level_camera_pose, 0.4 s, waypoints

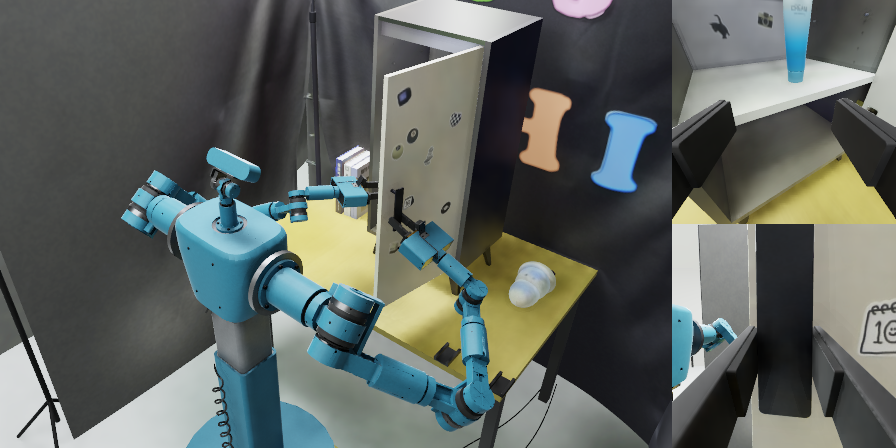R 175 962 1428, -69 -34 64, 68 0 74, 30. L 148 1086 1797, 94 14 32, 32 0 -95, 66. Base. Camera 1454, 0 56 83, 100 0 0
R544740607431466564568500574030 L537771699594514532532500405066 B500500500

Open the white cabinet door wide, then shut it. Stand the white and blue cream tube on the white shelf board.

R544740607431466564568500574024 L513800706595514527528501404067
